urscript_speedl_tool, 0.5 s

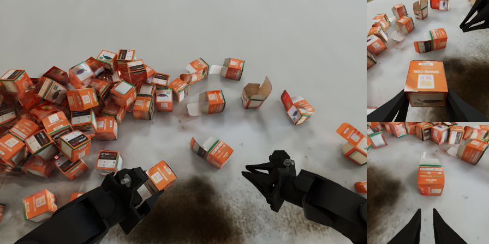R 177 520 191, -67 51 53, 62 0 78, 16. L -48 480 147, 62 52 59, 64 10 -76, 47. Camera 579, 3 84 54, 100 -4 0

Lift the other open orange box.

speedl(in_tool([-0.005, 0.004, 0.004, -0.03, 0.00, 0.02]), a=5) # right
rq_move(213) # right
speedl(in_tool([-0.071, -0.100, 0.028, 0.98, 0.40, -0.61]), a=5) # left
rq_move(151) # left
